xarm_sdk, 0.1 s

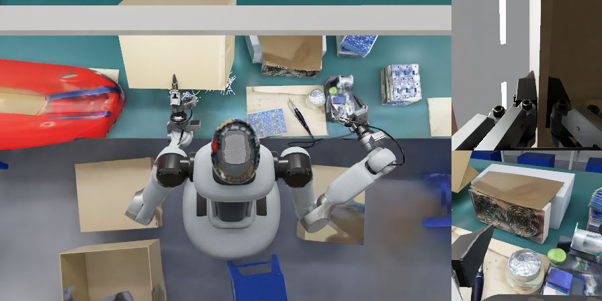R 296 -449 224, 89 37 -26, 39 -92 0, 98. L 364 227 306, 70 1 71, 71 -7 -70, 5. Camera -121 24 1600, 15 0 -99, 0 -100 0
right.set_servo_cartesian([295.9, -449.3, 223.8, 179.3, -75.1, 23.5])
right.set_gripper_position(850)
left.set_servo_cartesian([364.0, 227.1, 306.2, -44.6, -3.0, -92.4])
left.set_gripper_position(41)

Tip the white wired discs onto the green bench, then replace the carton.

left.set_servo_cartesian([361.9, 223.3, 311.0, -44.1, -2.6, -93.0])
left.set_gripper_position(0)
